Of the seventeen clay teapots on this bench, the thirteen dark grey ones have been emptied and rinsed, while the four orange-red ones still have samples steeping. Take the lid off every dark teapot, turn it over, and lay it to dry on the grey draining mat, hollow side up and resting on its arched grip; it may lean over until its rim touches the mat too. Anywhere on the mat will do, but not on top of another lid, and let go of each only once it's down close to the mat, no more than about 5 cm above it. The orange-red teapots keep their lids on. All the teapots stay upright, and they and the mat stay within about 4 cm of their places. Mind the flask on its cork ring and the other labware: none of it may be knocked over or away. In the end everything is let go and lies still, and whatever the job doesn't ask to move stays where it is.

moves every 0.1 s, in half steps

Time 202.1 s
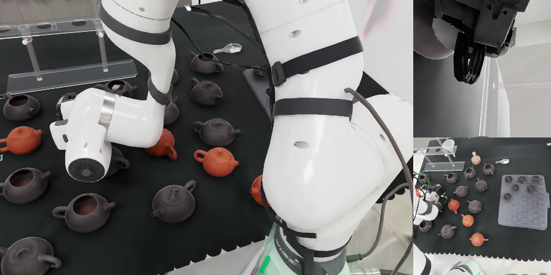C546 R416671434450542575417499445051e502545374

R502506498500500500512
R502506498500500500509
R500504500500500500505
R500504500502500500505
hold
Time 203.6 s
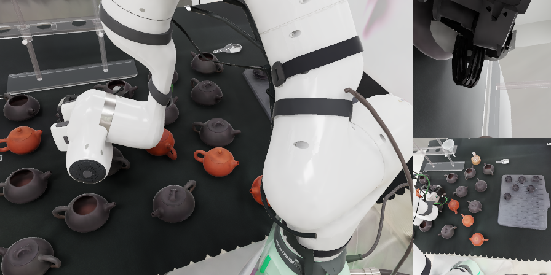C546 R417671434450543575417499445055e502545374

R496500504
R496500504
R496500504
R496500504
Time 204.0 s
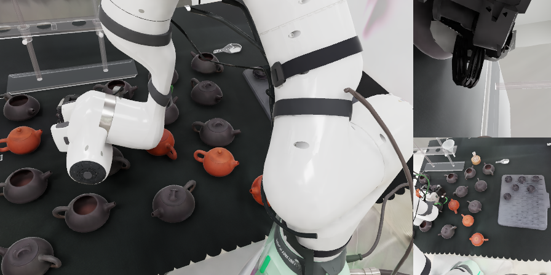C546 R416672434450542575417499445055e501545374

R496498504500500500477
R496498502500500500477
R498498500498500500483
R498498500498500500483
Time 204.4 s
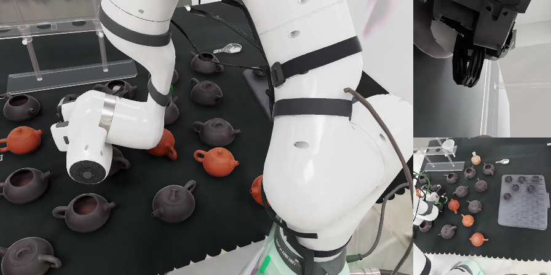C546 R416671434450542576417499445054e501545374

R498498500498500500483
hold
R498492498
R500484498
R500464498
R502444498
R512420499496502500490
R524402502494504501490
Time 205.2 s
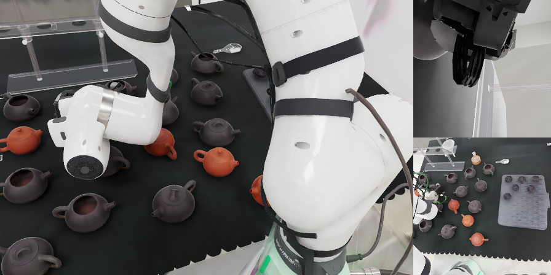C546 R414667435448541575417497444054e503543373

R551400503480512504490
R575404503469520509490
R605416506453528515490
R623422508443534518490
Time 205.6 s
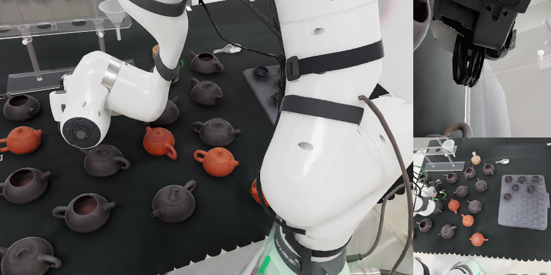C546 R421657438453551572413483454054e512533369

R642434510438538522490
R652440513436540525490
R660450512436540525490
R664458512436538525490
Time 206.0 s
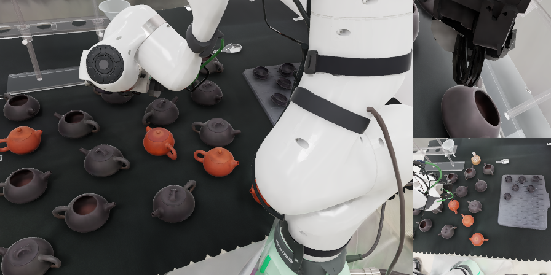C546 R441651443458568560410460483054e525524364

R656466510442536522490
R648472509446532522490
R629478505456528519490
R613482501461524516490
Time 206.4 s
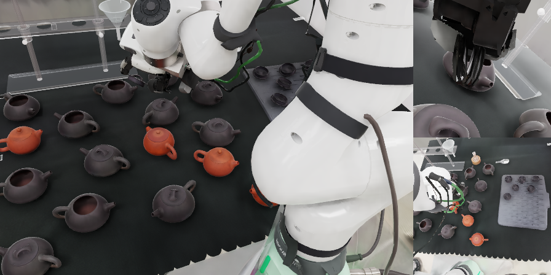C546 R459648447459578547414449508054e534521361

R598484496467520513490
R588484493471518511490
R584484492475516511490
R581484490477514510490
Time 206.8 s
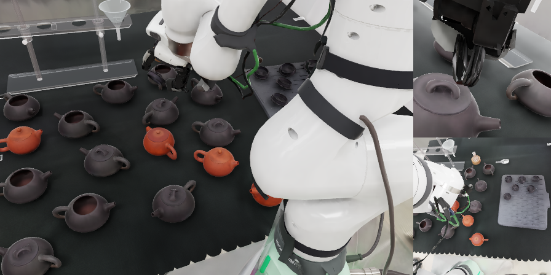C546 R473648451458583537420446528054e539519360

R579486488477514510490
R581486488477514510490
R588488491475516511490
R596490492471516509490
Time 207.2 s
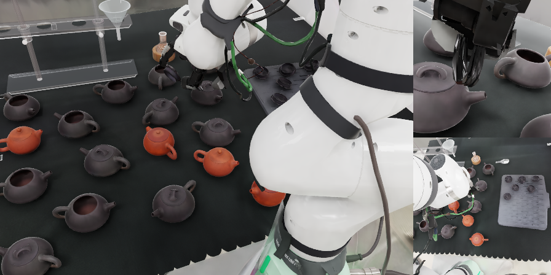C546 R483647453454583531426445540054e541519359

R616494496465520510490
R629496501459522512490
R650496511451526517490
R661498520446528522490
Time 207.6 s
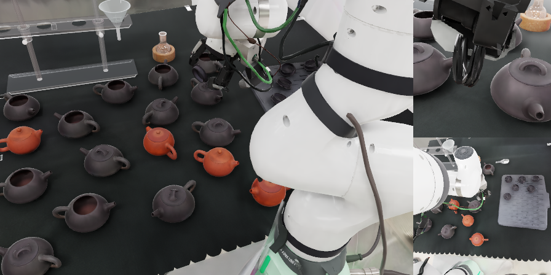C546 R505648455452586518437452561054e546519359

R672504527442532526490
R675512537441532530490
R673524541441534532490
R668532547441532534490
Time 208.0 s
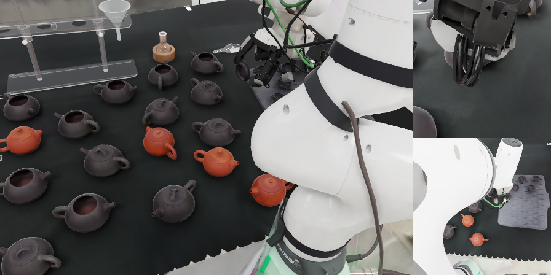C546 R535649459446584503454468583054e556523366

R660540550443532534490
R656542553447532535490
R646546554451528533490
R640550552455526533490
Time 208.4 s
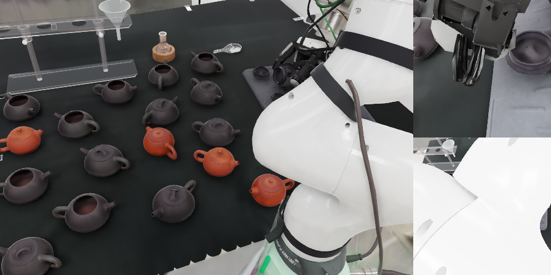C546 R562657464436577491472488595054e570537382

R618556550465522528490
R601560548472518523490
R568560539482512518490
R541554532489508515490
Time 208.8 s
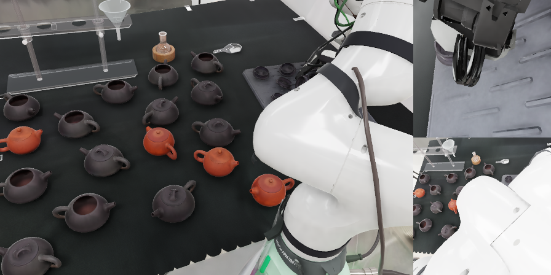C546 R580668469430570487481499598054e581555392

R516542522495504513490
R502528516497502510490
R493510509499500510490
R490498505499500508490
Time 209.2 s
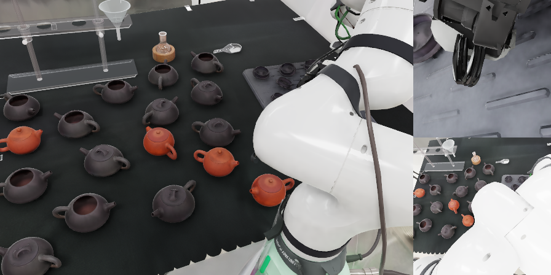C546 R582676471429569487482501598054e583564396

R490488503499500508490
R490484503501500508490
R490484503501500508490
R488486503501500508490
R488486501501500508490
R488486501501500508490
R488486501501500508490
R488486501501500508490
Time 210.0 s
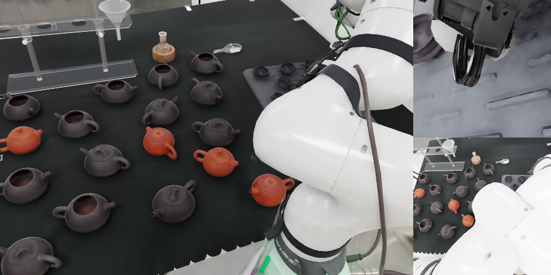C546 R582676471429569486482501598054e583565396

R492488503501500506490
R496492502
R500496502
hold
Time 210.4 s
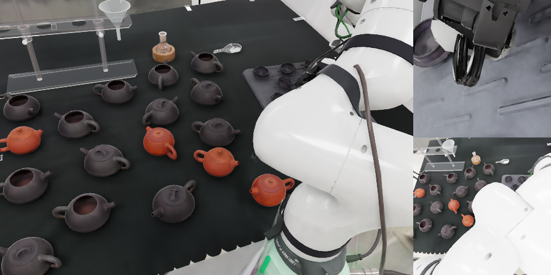C546 R581675471427567486481500598054e583565396

hold
hold
hold
hold
hold
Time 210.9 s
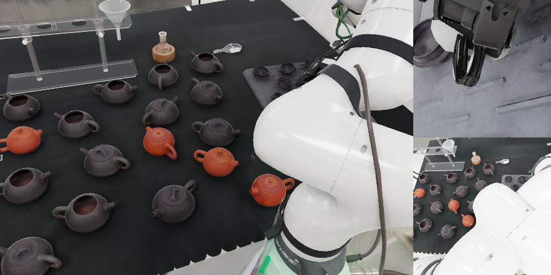C546 R581675471427567486482500598054e584565396

R498500500500500500521
R500500500500500500521
R500500498500500500515
R500500500500500500510
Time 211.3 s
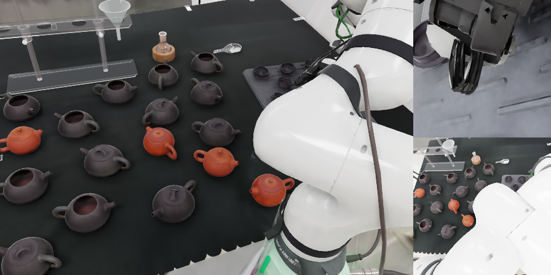C546 R581675471427567486482500598064e584565396

R500500498500500500507
R500500498500500500505
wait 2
R498488498
R496476498
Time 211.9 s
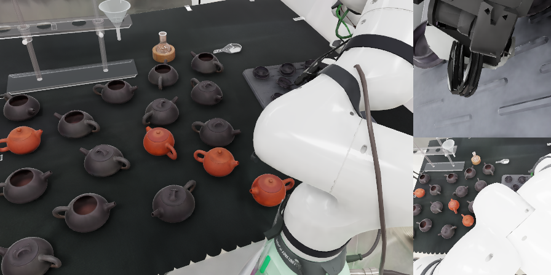C546 R581675471427567486482500598066e584564396

R481444492
R466414485502500498500
R433392469505498487500
R402380450506498477500
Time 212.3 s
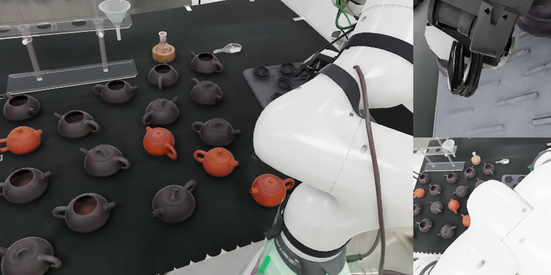C546 R578667472426566487481499598066e582560394

R366388429509498465500
R343402413512498455500
R325420399516496444500
R322436387520494438500
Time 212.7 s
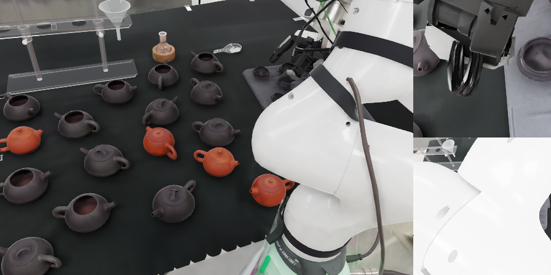C546 R553650465439579489479497598066e566535381

R325450381521494434500
R333458378523492431500
R344468385525492431500
R351472394527492431500
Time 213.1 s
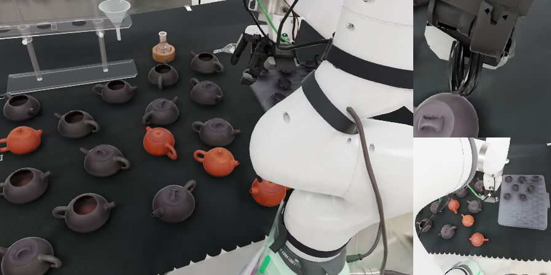C546 R524644451466594494474497597066e548520362

R358478408528492435500
R363482417530492437500
R366486427530492441500
R368490431528492441500
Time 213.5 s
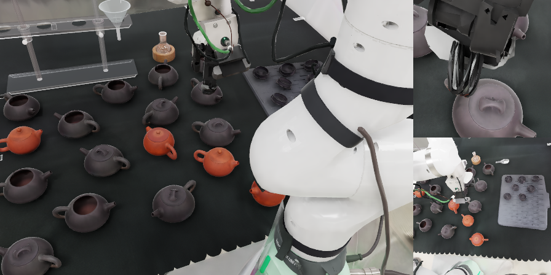C546 R499642437496600503469496595066e538516350

R367492433526492441500
R363490437526492441500
R350496447526492441500
R338504452524492441500
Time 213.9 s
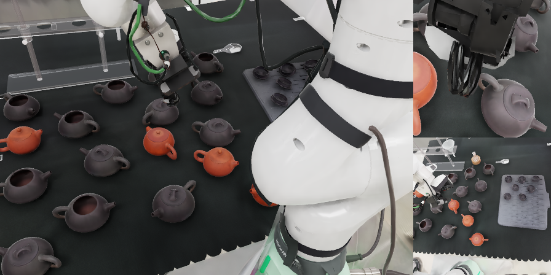C546 R477639423525596515463495593066e530518351

R333516457524492443500
R329528461523494445500
R334536468521496448500
R340538472521496452500
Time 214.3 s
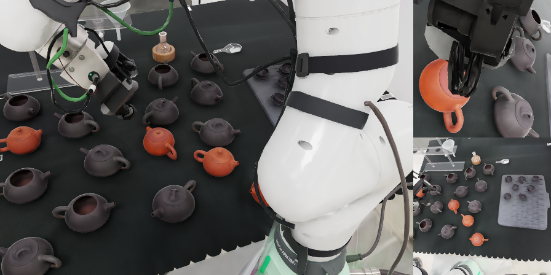C546 R453640412549584525457498590066e512531364

R351538479520498456500
R361536482520498462500
R378530488521498468500
R389524491521498474500
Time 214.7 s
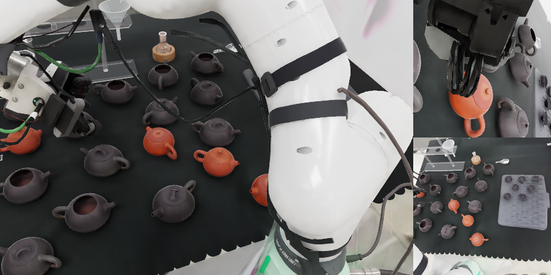C546 R435645405563572530455503589066e490552368

R411516497520500482500
R430510503517500488500
R453504511515500492500
R472496517514500497500
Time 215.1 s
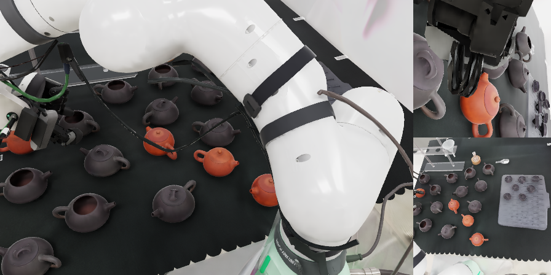C546 R427649402568566531455504589066e479567364

R482492520512500499500
R486488520512498501500
R488488517512496501500
R487490513512494501500
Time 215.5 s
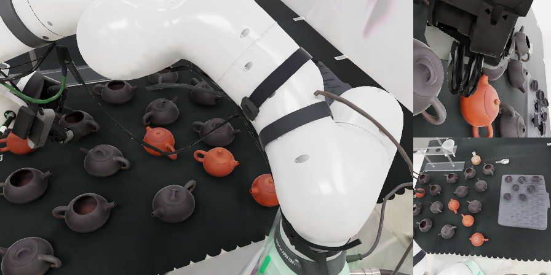C546 R426648404569566531456503590066e478570363

R489492509510494499500
R492496505508496499500
R494498503
hold
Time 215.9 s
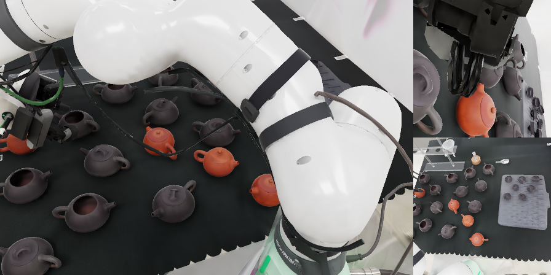C546 R424647404568564536454500589067e477570362

R502502504
R502502504
R502502502
hold
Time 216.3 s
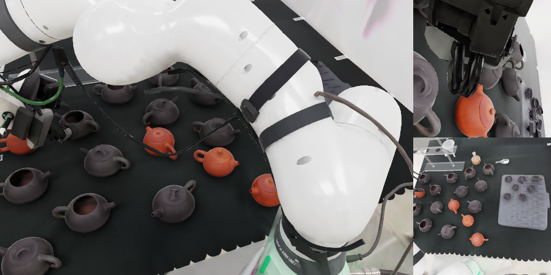C546 R425647405568564536454499589067e477570362

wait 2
R508510497
R513516493
R533538485502502496500
R548558475502500496500
R563580471503500494500
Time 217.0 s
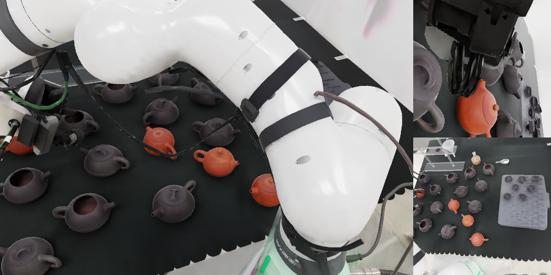C546 R427652405570562537454499589067e477570363

R573590469503500492500
R572582475501502494500
R564572479
R549556487
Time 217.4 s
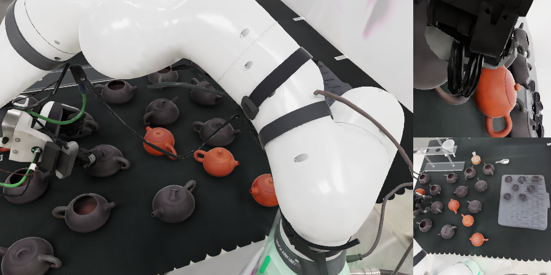C546 R435665403572558539453499588067e479570365

R537546490
R527532491
R521524490
R515516488
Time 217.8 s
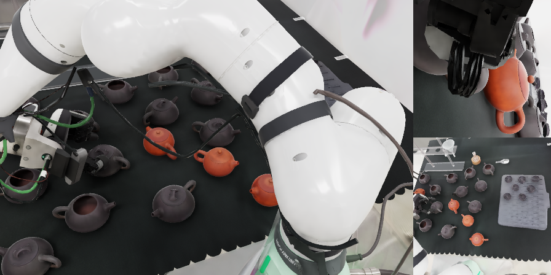C546 R438670403572558539453499588067e479571367

R513510487
R513510487
R513510487
R513510487
R513510487
R511508489
